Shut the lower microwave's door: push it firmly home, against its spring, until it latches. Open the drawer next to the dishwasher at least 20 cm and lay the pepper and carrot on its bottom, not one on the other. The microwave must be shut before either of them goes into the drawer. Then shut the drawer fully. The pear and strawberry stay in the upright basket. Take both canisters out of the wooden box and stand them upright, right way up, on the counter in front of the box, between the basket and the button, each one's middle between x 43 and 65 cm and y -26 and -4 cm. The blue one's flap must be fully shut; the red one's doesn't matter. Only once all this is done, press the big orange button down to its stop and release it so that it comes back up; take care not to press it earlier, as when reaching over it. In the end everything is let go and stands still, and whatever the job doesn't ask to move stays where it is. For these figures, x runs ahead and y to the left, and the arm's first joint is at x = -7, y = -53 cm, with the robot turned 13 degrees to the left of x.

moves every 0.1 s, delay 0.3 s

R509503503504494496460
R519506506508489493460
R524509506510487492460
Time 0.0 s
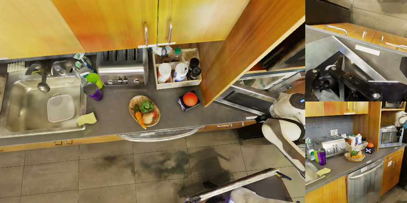C573 R661735298524597501407524470087e642626186

R524508505509487492460
R521506509509487491460
R519506509510488491460
R516504514510488492460
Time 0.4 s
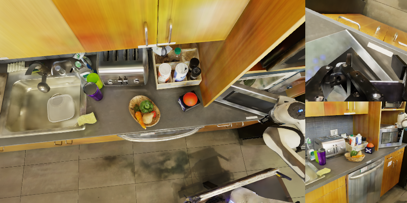C573 R669737301533593517417537458056e643626184

R512502519510487492464
R510500527509489492474
R510500531508490493484
R510499534505494495493
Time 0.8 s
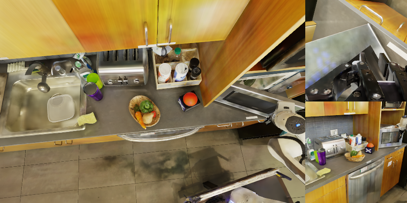C573 R676739307539585536432553450017e643626186

R508500534503497498500
R506500533
R505499533
R504499532
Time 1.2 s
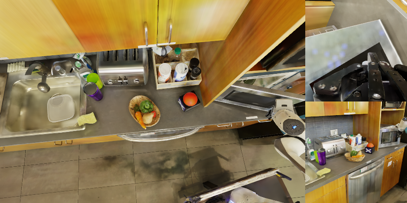C573 R680739320541579546441562448000e644627196

R501499529
R500500520
R501500515
R501499514
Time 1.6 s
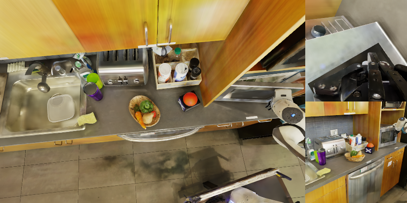C573 R681739333541578547441562448000e644629206

R500499515
R499499514
R499498514
R499498513
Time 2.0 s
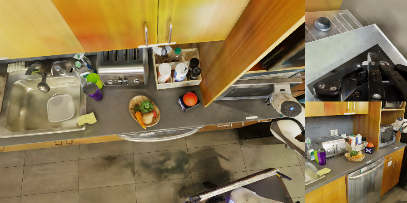C573 R682739338541579546441562448000e645631212

R499498513
R500498513
R500498512
R500498508
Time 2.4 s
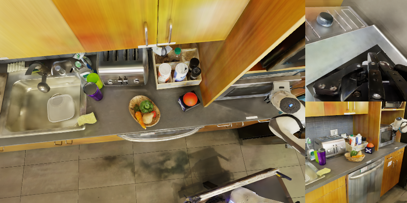C573 R681739341541579547441562448000e645632214

R500499504
R499498503
R499498503
R499498503
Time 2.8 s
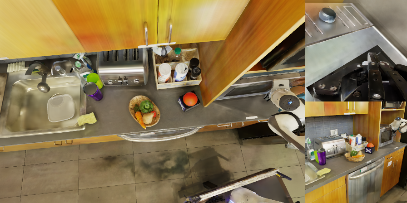C573 R682739343541579546441562448000e645632215

R499498503
R499498503
R499498503
R499498503
R499498503
R499498503
R499498503
R499498503
R491503492500498498530
R482507482501496496530
R476511472501496496527
R480510469501496496518
R484510470500496495509
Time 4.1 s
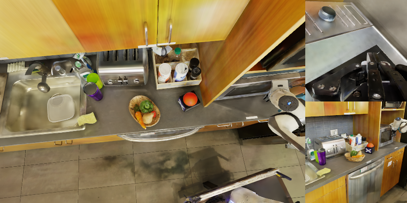C573 R676741339541577549446564446017e644631213

R482511470501496495500
R482511470501497495500
R482510470501496495500
R482510470500496495500
